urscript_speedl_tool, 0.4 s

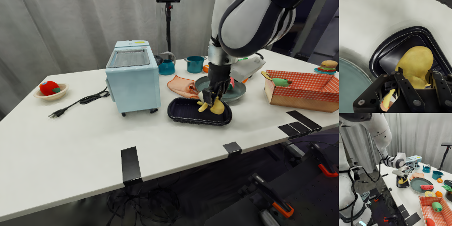R 162 314 434, 2 100 -1, -74 1 -67, 43. Camera 375, -2 62 78, 100 3 0

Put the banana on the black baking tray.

speedl(in_tool([0.005, 0.001, 0.028, -0.01, 0.00, 0.00]), a=5)
rq_move(61)
